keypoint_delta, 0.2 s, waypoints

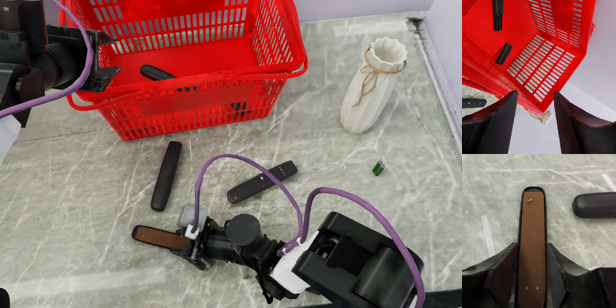R -113 852 226, -93 26 24, 25 -1 97, 35. L -207 567 464, 16 65 75, 12 -76 64, 46. Camera 870, 0 90 44, 100 0 0

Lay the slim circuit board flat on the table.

R500500500508500534491500467 L498500466502528484502511479
